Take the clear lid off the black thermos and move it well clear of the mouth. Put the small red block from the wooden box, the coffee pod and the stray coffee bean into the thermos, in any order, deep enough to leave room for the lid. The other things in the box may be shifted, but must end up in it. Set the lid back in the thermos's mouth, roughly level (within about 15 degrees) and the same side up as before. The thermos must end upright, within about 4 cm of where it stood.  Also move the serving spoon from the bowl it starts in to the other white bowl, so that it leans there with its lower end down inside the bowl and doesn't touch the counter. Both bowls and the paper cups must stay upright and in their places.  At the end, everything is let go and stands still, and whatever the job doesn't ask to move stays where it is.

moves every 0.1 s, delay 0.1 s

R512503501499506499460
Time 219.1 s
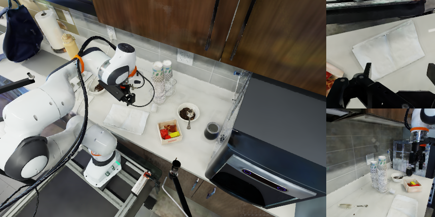C555 R448700405479598499425484565088e395623307

R524506502498511499460
R538510503496518498460
R547512503495522498460
R552512503494523498464
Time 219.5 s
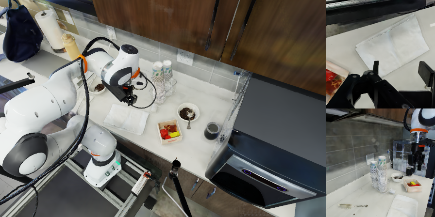C555 R454702405480598500434486574057e395620312

R554511503494524498473
R554510503494524497482
R554510503494524497491
R554509502494524497500
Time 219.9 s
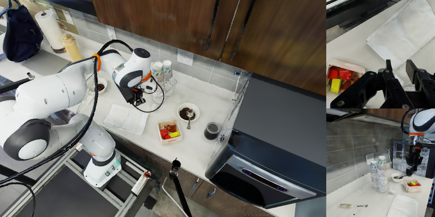C555 R467706406482598501450490586030e397615320

R555509501494524498500
R555509500494524498500
R555510499495524498500
R555510499495524498500
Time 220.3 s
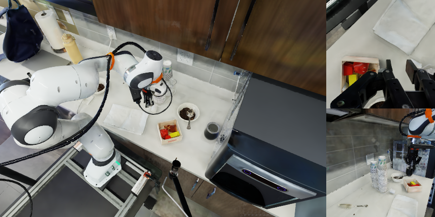C555 R483710406485599501474495596030e404610331

R555511498495525497500
R555510497495525497500
R555510496495525497500
R555510494495524498500
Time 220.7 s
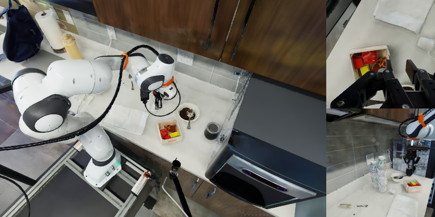C555 R495713405487599501495498600030e411608339

R555511493495524498500
R556511492495524498500
R556511492495525498500
R555511491495525498500
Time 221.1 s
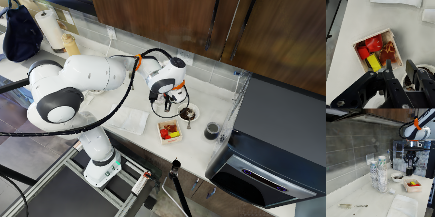C555 R511717402489599501521501598030e421606346

R555511490496524497500
R555511488496524497500
R554511487496524497500
R554510486496524498500
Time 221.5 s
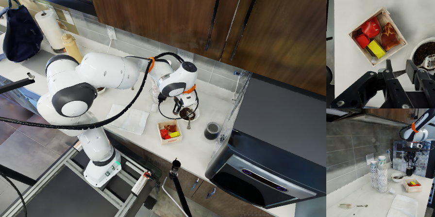C555 R523720400492600501541502591030e429607351

R554510485496524498500
R554510485497525498500
R554511484497525497500
R553511484497525497500
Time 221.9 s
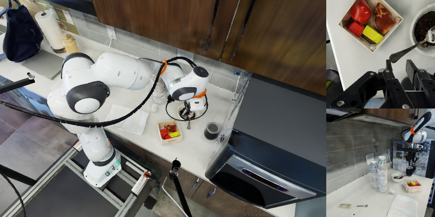C555 R539723394494600501564503577030e440609356

R552511484497524498500
R552511484498524498500
R552511485498524498500
R540508491499518498500
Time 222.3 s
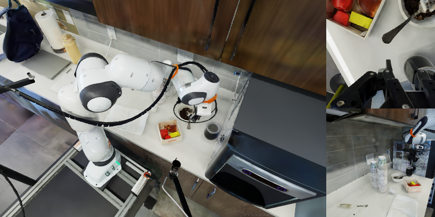C555 R552727389497600500580503560030e449611359

R536509495500516499500
R532508498500515499500
R530507498500515499500
R528507498500513499500
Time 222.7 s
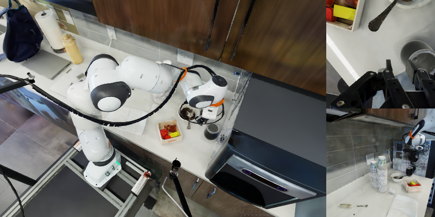C555 R560729387498600499587502549030e455614361

R524507498500511499500
R521506498501510499500
R518505499501509499500
R516504499501508499500
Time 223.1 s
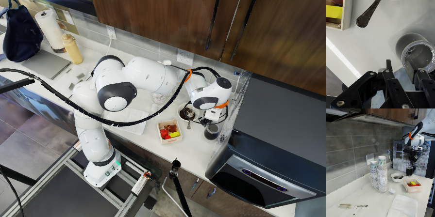C555 R565731386499600499591501542030e459616363

R515504499500508499500
R515504499500507499500
R513504500501506499500
R511503500501505500500
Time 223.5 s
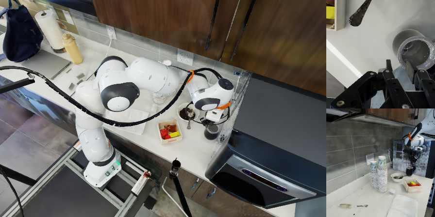C555 R568732385499600499593501537030e461618363

R509501500501504500500
R507500500500503500500
R506499500500503500500
R505499501500503500500
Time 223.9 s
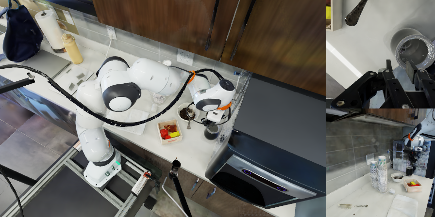C555 R569733385500600500593501536030e462618364

R504500500
R502500500
hold
hold
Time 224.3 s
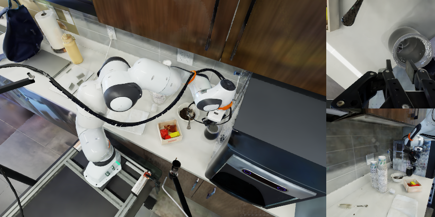C555 R570733385500600500594500533030e463619364

hold
R498499500
R498499500
R498499500
hold
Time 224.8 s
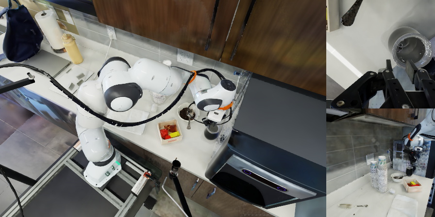C555 R570733385500600500594500533030e463619364

R498510502
R498518504
R497522505
R498525505
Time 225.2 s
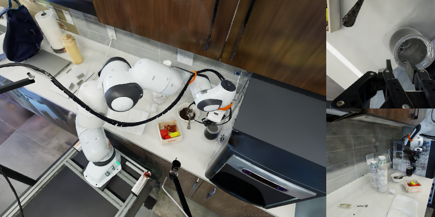C555 R569736386498600499594502533030e464620365

R500523504
R501520503
R501517503
R500513503501500497500
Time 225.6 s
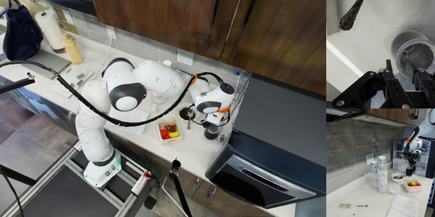C555 R569741386497600499594503533030e466622366

R500511503501499497500
R499511502501499497500
R499512502
R499511502
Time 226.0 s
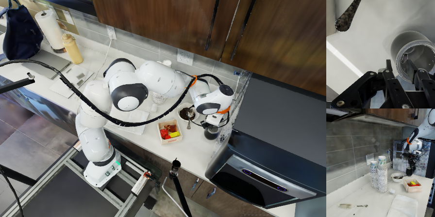C555 R570744386498600499594503533030e467622367

R499509502
R499506502
R499504503
R499503503
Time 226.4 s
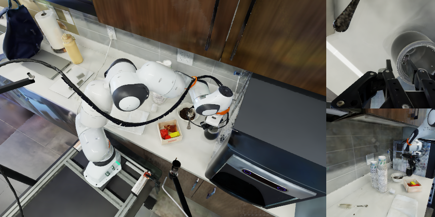C555 R570745386498600499595502532030e468623367

R498502502
R498501501
R498499500501499500470
R497499499501499500470
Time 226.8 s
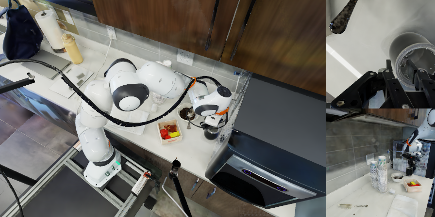C555 R570746387500600499594500533028e468623367

R497499499501499500473
R497500499500499501482
R498500499500500500491
R499500499500500500492
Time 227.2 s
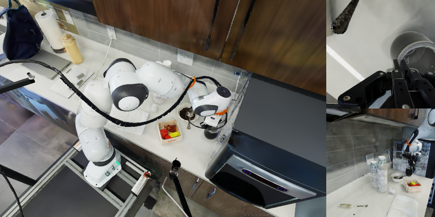C555 R570746387500600500594500533008e467623367

R499500499500500500493
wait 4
R501488499
R501476499
R492463495
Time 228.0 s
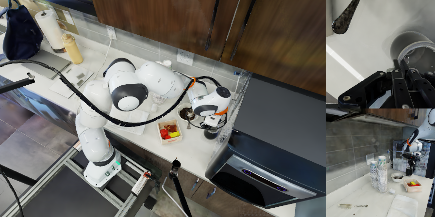C555 R570745387501600500594499533008e466621366

R483453490
R472459480
R463470472
R458488467
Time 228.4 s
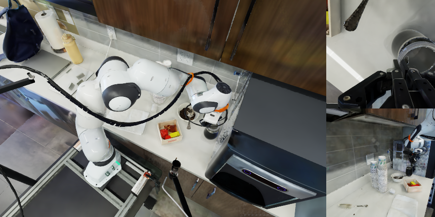C555 R566735385501600502594499533008e460618363

R457501466
R461513468
R466520470
R472527473
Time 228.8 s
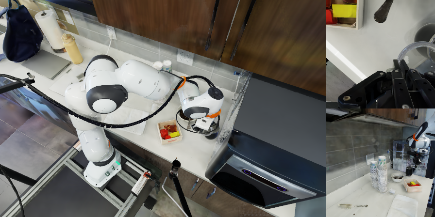C555 R554736376499600501594501533007e452613358

R476531476
R482535480
R486537483
R491540487
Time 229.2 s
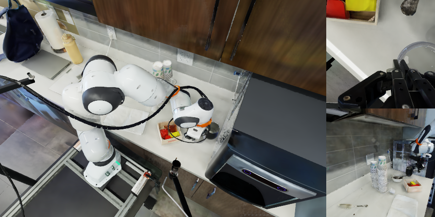C555 R544748370499600501594501533007e452612357

R496542490
R502533493
R505530494
R506526495
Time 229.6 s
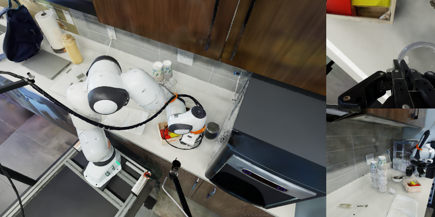C555 R540759367499600500594501534007e455614359

R506524496
R506522497
R507516498
R509513499
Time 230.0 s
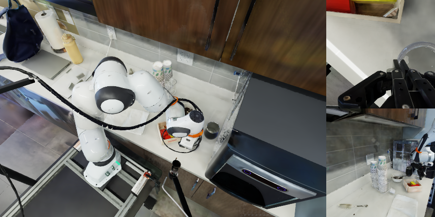C555 R539765366499600500594501534007e459616360

R510511499
R510511500
R510512500
R510511500
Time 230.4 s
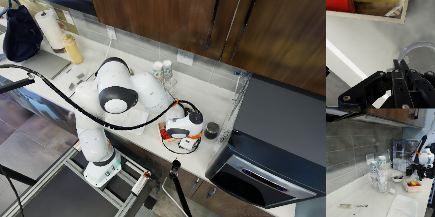C555 R539768366499600500594501533007e461617361

R510510500
R510510500
R511507500
R511505500
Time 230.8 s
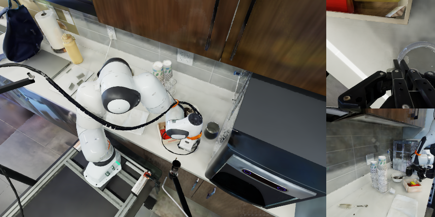C555 R538770366499600500594501534007e462618362

R511503500
R512502500
R512502500500500499523
R511502500500500500523
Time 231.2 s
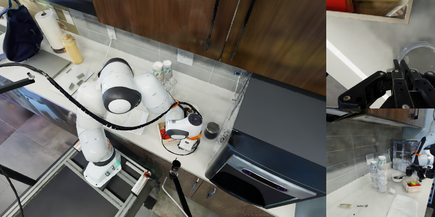C555 R539770366500600500594500533008e463619362

R508503500500500500522
R505502500500500500513
R501502500
R500500501
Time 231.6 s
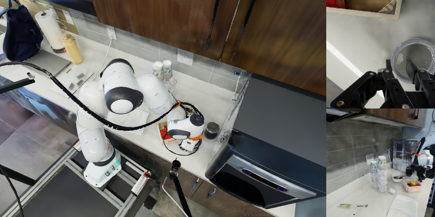C555 R542771366500600500594500533030e464620362

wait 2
R498499500
R498499500
R498499500
R498499500
R498499500
R498499500
R498499500
R498487500
R498475500
R489459505500501501500
R479447510499503501500
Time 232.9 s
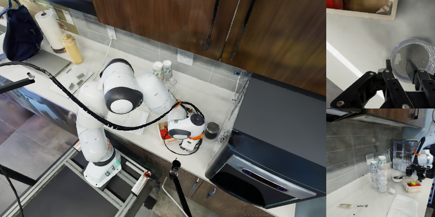C555 R542768366500600501594500534030e461618361

R467450516499504501500
R458457520499505500500
R451469522499505500523
R449478521499505500523
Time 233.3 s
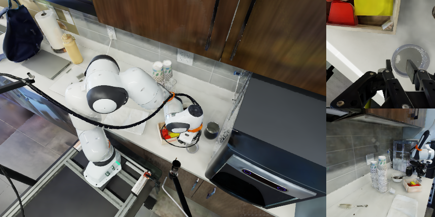C555 R535756372500600501595500532032e450612358

R451485520499505501520
R456490518499505500511
R462493516499505500500
R469496513499504500500
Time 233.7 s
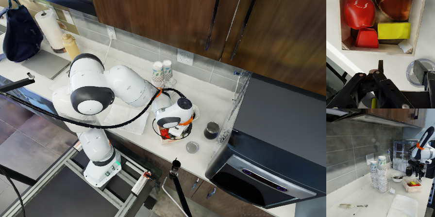C555 R523753379499600501596500529053e441609355

R475498510499504499500
R481500508499504499500
R485500507499503499500
R488500507499503498500
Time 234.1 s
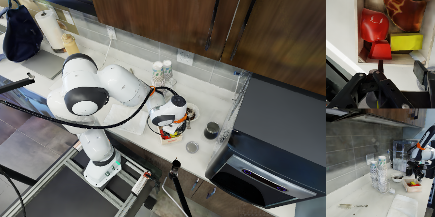C555 R517753381498600501596502527053e438608353

R490500507499503498500
R491501507499503497500
R492500506499502497500
R493500505499502498500
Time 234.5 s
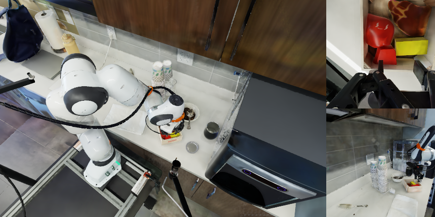C555 R514754383498600501596502526053e437608353

R495499504499502498500
R497498503499502498500
R498498503499502497500
R498498502499502497500
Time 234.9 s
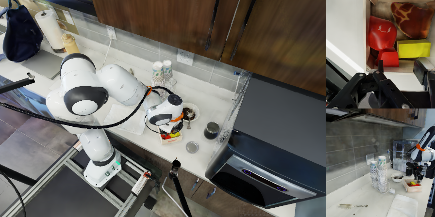C555 R513755383498600501597502526053e437608353

R498498502499502497500
R498497502
R498497502
R499498501
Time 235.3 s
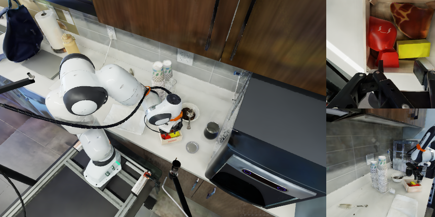C555 R513754384499600500597501525053e436608353

hold
hold
hold
hold
